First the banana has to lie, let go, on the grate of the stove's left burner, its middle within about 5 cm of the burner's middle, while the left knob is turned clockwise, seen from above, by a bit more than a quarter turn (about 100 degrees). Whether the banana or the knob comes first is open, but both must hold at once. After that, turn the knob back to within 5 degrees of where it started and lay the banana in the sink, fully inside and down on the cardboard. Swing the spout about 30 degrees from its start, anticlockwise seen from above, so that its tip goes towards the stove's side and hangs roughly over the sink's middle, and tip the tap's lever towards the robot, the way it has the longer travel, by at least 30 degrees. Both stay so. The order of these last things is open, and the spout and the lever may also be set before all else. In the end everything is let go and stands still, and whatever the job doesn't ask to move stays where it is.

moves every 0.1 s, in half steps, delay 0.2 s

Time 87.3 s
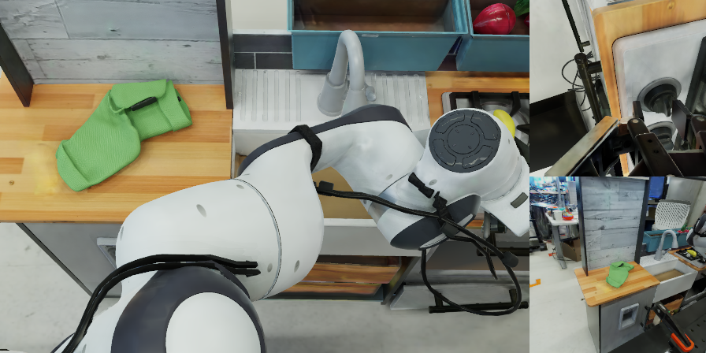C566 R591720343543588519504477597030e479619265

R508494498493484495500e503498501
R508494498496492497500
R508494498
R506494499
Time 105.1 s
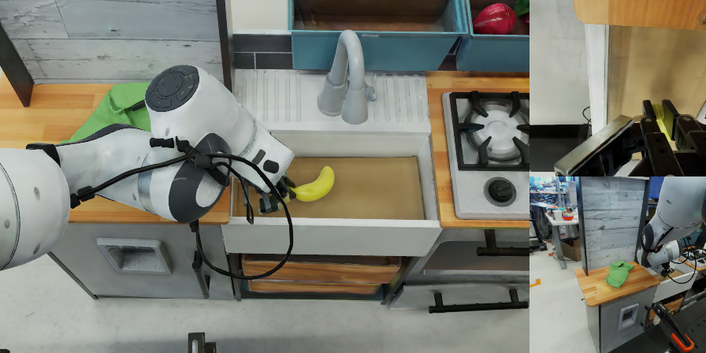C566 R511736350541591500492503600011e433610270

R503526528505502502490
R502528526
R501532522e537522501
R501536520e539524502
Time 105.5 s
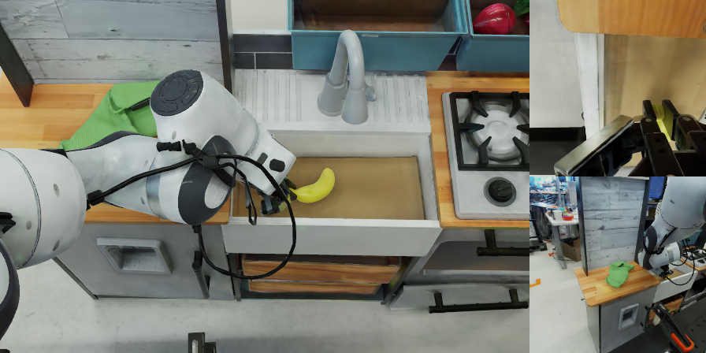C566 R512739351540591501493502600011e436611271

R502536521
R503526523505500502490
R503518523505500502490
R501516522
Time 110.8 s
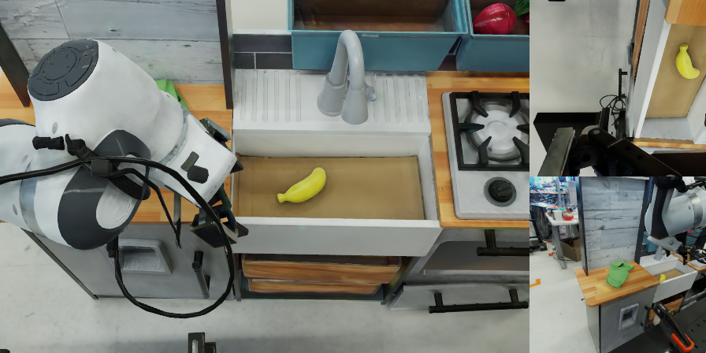C566 R494693329540592501492503600084e415560258

R504496512
R498500510
R497502506
R499502503
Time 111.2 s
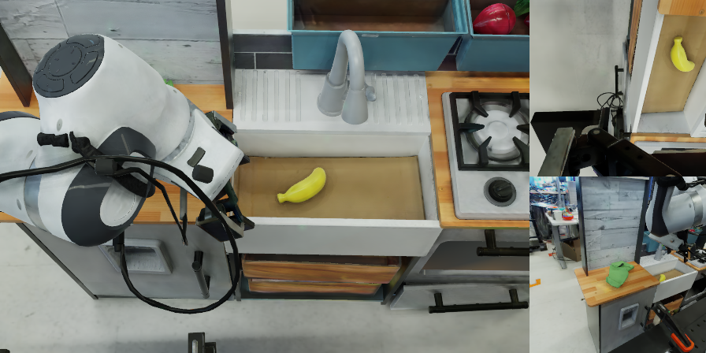C566 R496691330540591503492501600084e415560258

hold
R499504498
R501504497
R501504497
R501504497
R501504497
R501504497
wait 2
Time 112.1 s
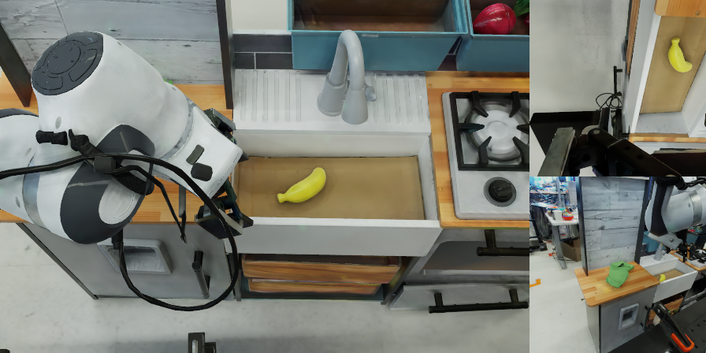C566 R496691331540592503492500600084e415560258

hold
hold
hold
hold
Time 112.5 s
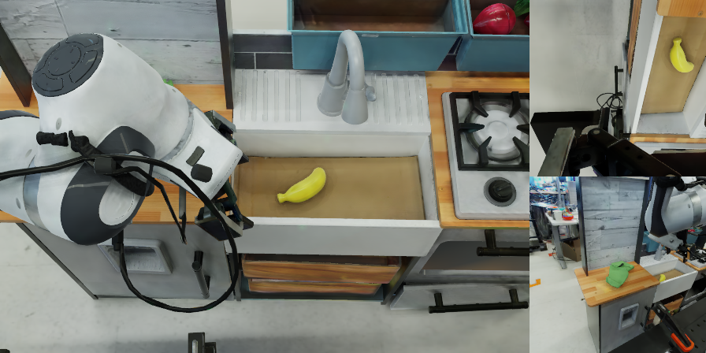C566 R496692331540591502492501600084e415560258

hold
hold
hold
hold
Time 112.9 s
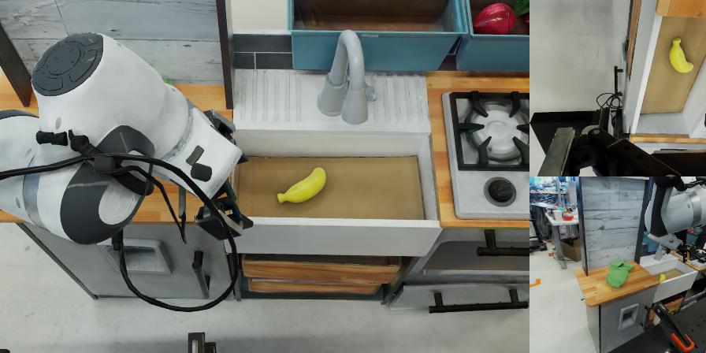C566 R496692331540591503492501600084e415560258

hold
hold
hold
hold
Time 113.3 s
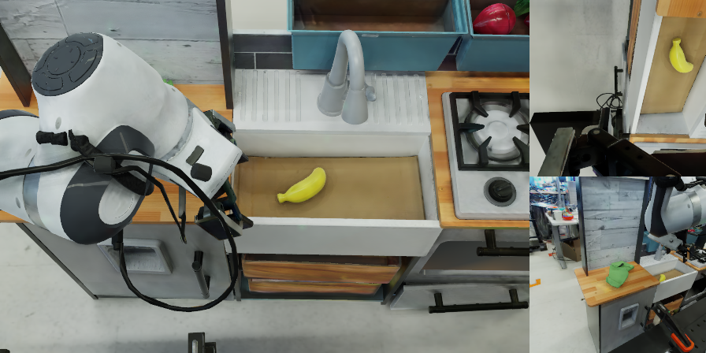C566 R496692331540591503492501600084e415560258

hold
hold
hold
hold
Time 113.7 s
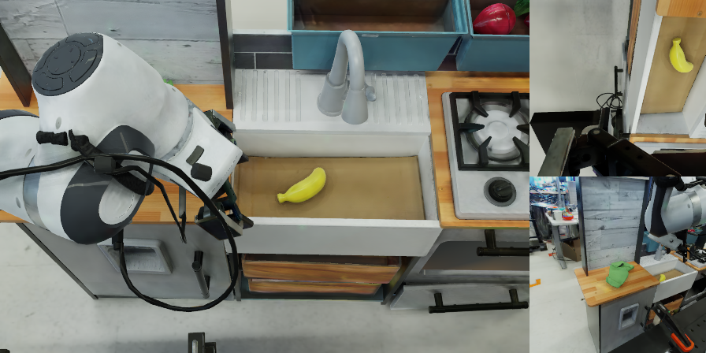C566 R496692331540591502492501600084e415560258

done
